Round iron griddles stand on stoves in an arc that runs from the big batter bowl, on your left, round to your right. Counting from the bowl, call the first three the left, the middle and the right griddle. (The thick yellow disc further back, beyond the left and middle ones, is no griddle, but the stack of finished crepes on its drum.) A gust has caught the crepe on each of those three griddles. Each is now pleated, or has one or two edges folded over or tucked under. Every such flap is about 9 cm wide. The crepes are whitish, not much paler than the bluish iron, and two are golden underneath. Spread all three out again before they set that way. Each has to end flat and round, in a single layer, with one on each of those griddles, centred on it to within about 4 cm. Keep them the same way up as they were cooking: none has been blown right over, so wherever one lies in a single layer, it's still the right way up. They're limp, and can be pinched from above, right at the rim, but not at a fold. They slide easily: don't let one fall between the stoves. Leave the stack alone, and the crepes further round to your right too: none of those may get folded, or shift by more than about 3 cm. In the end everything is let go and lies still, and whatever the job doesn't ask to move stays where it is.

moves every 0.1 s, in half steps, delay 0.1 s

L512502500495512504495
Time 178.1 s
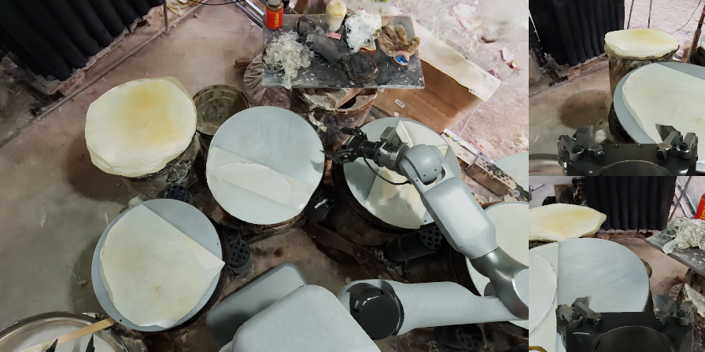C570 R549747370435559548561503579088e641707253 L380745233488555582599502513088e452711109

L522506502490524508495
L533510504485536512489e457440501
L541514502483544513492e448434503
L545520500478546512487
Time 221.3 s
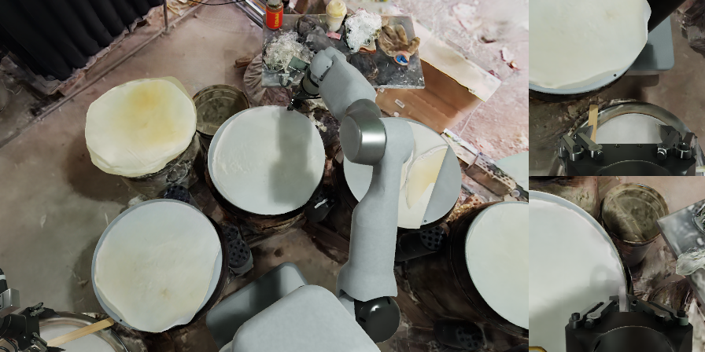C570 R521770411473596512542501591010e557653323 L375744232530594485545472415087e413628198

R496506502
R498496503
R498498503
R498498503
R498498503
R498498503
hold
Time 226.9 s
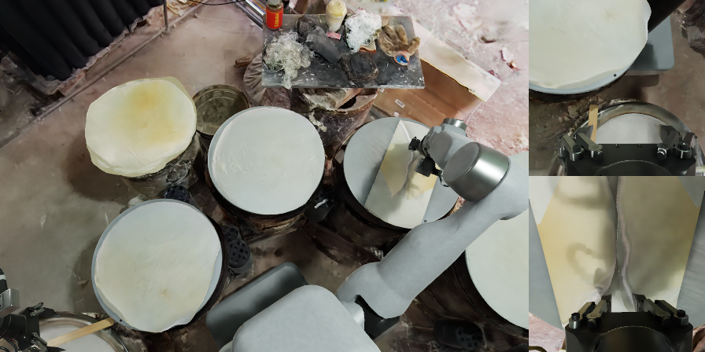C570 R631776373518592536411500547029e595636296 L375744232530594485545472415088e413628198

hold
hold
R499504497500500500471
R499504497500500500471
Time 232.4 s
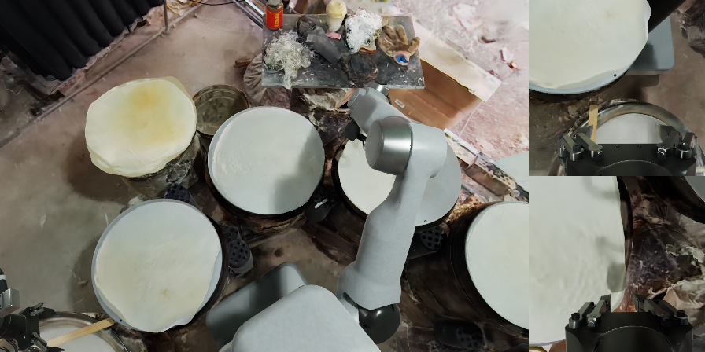C570 R586774397523591534418499558031e565637311 L375744232530594485545472415088e413628198

R538458453493496503500
R562450423492494505506
R573456404490492505506
R583476389486492508507
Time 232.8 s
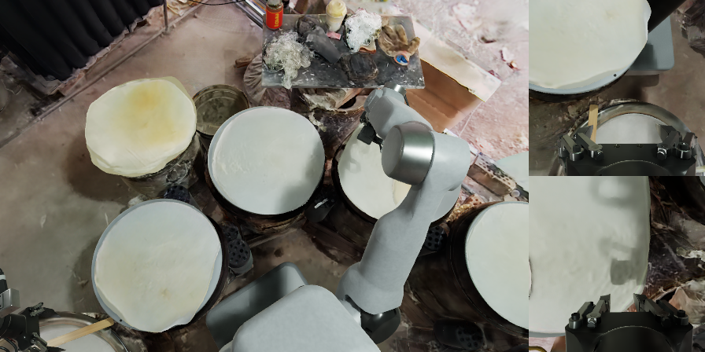C570 R594766387520593531416500554034e570631304 L375744232530594485545472415088e413628198

R583488389488490509500e580472427
R575514398490494508500e577488444
R559534412491496506500
R542544432492496505500
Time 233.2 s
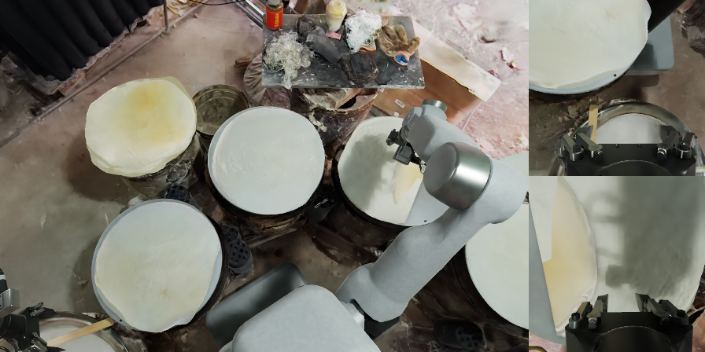C570 R610765368514596525412501548038e582626292 L375744232530594485545472415088e413628198

R533542450
R517526473
R503510488
hold
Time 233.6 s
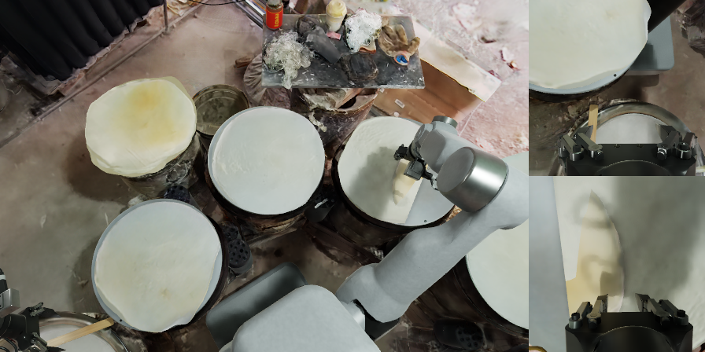C570 R616771360513596523412500547038e588628290 L375744232530594485545472415088e413628198

hold
R497508498
R497512498
R496516495
R497518493
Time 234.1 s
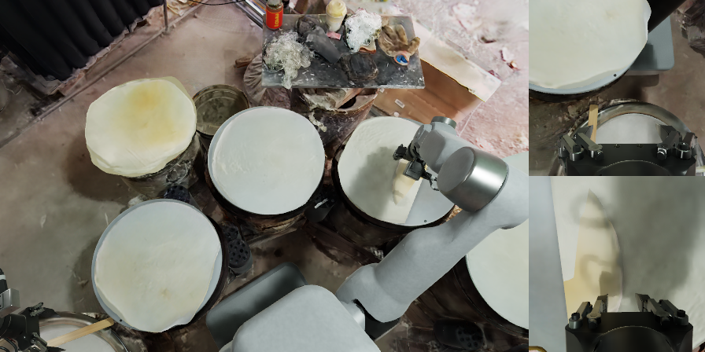C570 R615772360513596524412500547038e588628291 L375744232530594485545472415088e413628198

R497518493
R499518494497498501500
R498518496
R498516499
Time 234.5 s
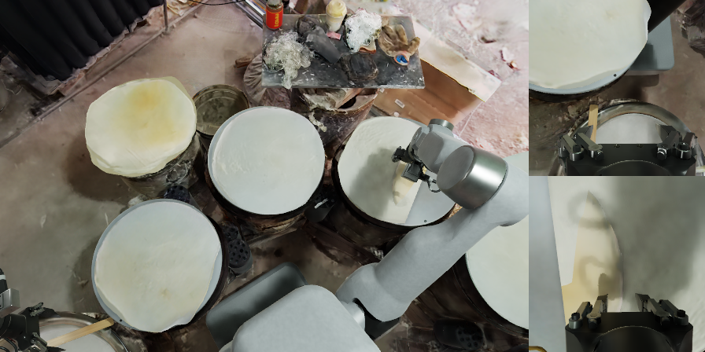C570 R615775359512597523411500546038e589629292 L375744232530594485545472415088e413628198

R500514500
R501514498
R502516497
R500500500
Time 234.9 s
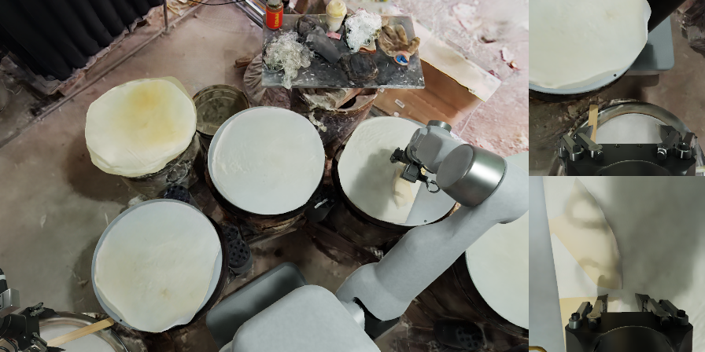C570 R615776360512596523411500546038e589630293 L375744232530594485545472415088e413628198

R500500500
hold
hold
R499504497500500500461
